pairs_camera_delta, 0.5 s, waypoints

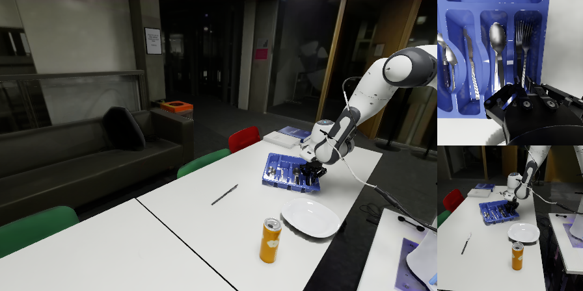R 480 183 1138, 4 84 55, 96 12 -26, 18. Camera 638, 3 -92 -40

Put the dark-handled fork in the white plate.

position x=-3 y=+12 z=+8 rotation rx=+0.6 ry=+0.2 rz=+0.3 grip=-1
